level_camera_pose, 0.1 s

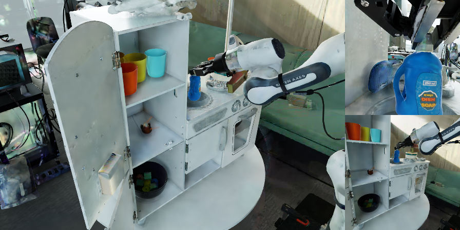R 84 465 1039, -75 43 50, 56 -1 83, 26. Camera 589, 0 54 84, 100 0 0
R521616510425543550556499583026

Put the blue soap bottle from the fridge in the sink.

R521625509424541551556500583000
